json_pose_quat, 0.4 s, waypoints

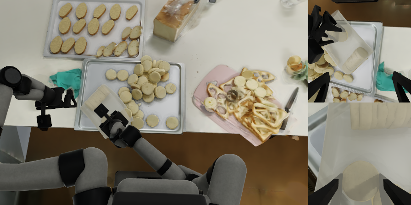R 337 204 29, 46 47 -76, 74 -67 3, 48. L 342 342 202, -1 -32 -95, 2 95 -32, 89. Camera -2 17 1204, 34 -1 -94, 1 -100 1
{"right": {"position": [0.337, 0.204, 0.029], "rotation": [0.127, -0.855, -0.384, -0.325], "gripper": 0.048}, "left": {"position": [0.342, 0.342, 0.202], "rotation": [0.003, -0.011, -0.987, 0.162], "gripper": 0.089}}

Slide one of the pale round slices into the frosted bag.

{"right": {"position": [0.339, 0.209, 0.022], "rotation": [0.129, -0.858, -0.380, -0.321]}}
